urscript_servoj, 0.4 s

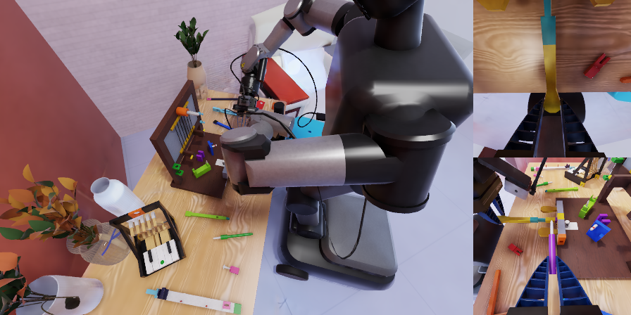R joints -64 -68 99 -79 11 -43 -35, 339 -158 106, 0 78 -63, 100 0 0, 12. L joints -80 24 -98 -107 73 67 -12, 174 -6 61, -12 0 -99, -3 -100 0, 28. Camera 220 458 796, 13 -55 -83, -97 -22 -1
servoj([-1.1086, -1.1837, 1.7226, -1.3830, 0.1954, -0.7559, -0.6068]) # right
rq_move(226) # right
servoj([-1.3914, 0.4191, -1.7024, -1.8649, 1.2693, 1.1725, -0.2145]) # left
rq_move(186) # left

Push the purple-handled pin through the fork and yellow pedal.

rq_move(255) # right
servoj([-1.3957, 0.4242, -1.6949, -1.8413, 1.2861, 1.1694, -0.1843]) # left
rq_move(255) # left
